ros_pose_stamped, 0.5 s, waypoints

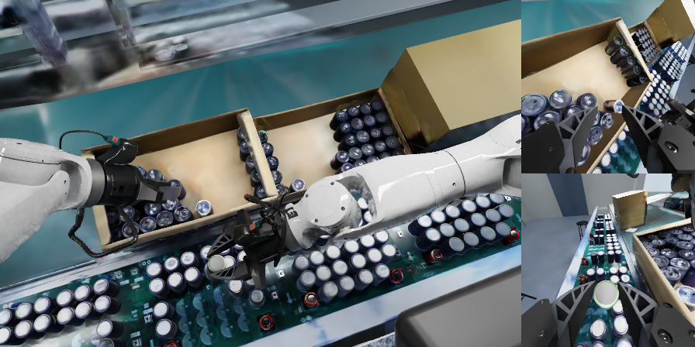R 257 168 187, 2 88 -48, 100 -6 -7, 35. L 417 218 233, 15 -58 -80, -66 -66 36, 48. Camera 98 129 834, 44 -14 -89, -31 -95 0
right_pose: {position: {x: 0.2569, y: 0.1682, z: 0.1867}, orientation: {x: -0.640, y: -0.576, z: -0.349, w: 0.370}}
right_gripper: {position: 0.0348}
left_pose: {position: {x: 0.4171, y: 0.2179, z: 0.2330}, orientation: {x: 0.895, y: -0.315, z: 0.175, w: 0.264}}
left_gripper: {position: 0.0481}

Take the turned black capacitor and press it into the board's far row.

right_pose: {position: {x: 0.2421, y: 0.1774, z: 0.1696}, orientation: {x: -0.646, y: -0.614, z: -0.314, w: 0.327}}
right_gripper: {position: 0.0000}
left_pose: {position: {x: 0.4254, y: 0.2169, z: 0.2242}, orientation: {x: 0.890, y: -0.379, z: 0.175, w: 0.183}}
left_gripper: {position: 0.0470}
